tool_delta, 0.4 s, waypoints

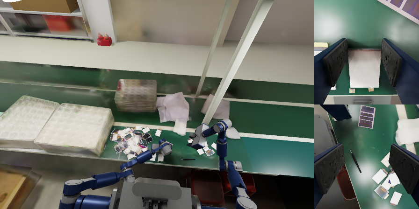R 263 972 491, -29 93 21, 38 -10 92, 58. L 66 1213 500, 3 99 14, 100 -1 -8, 42. Camera 1227, 2 76 65, 100 -3 0

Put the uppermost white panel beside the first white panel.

R500500500499501500499 L500500500499500500513
